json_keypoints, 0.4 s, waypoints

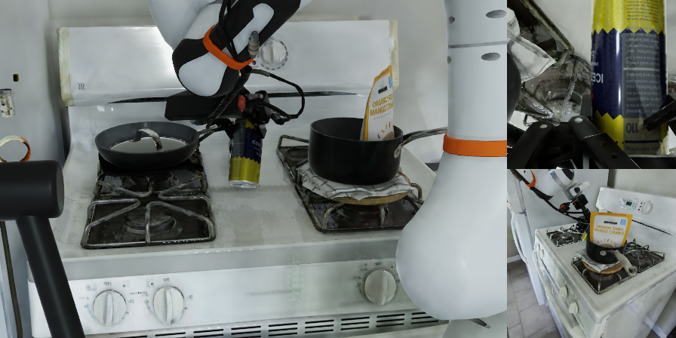R 637 144 118, 37 -43 -82, 58 80 -16, 56. Camera -509 361 494, 92 -18 -36, -20 -98 0
{"arm": {"points": [592.5, 195.3, 217.0, 615.0, 113.0, 124.4, 659.1, 174.0, 112.3]}}

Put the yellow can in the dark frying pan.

{"arm": {"points": [579.4, 213.5, 201.0, 634.2, 128.9, 133.5, 659.4, 154.7, 131.3]}}
